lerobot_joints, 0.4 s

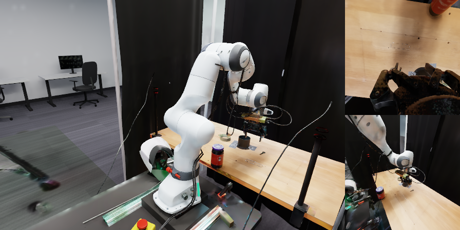R joints -4 22 5 -118 -5 135 -7, 572 7 122, -8 -3 -100, -20 98 -2, 88. Camera -542 -565 696, 60 73 -34, 77 -63 0
{"j1.pos": -3.7, "j2.pos": 21.7, "j3.pos": 5.1, "j4.pos": -117.6, "j5.pos": -5.1, "j6.pos": 134.6, "j7.pos": -7.2, "grip.pos": 100}

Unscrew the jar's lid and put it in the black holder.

{"j1.pos": -2.5, "j2.pos": 9.9, "j3.pos": 5.7, "j4.pos": -132.3, "j5.pos": -2.1, "j6.pos": 139.3, "j7.pos": -0.9, "grip.pos": 100}
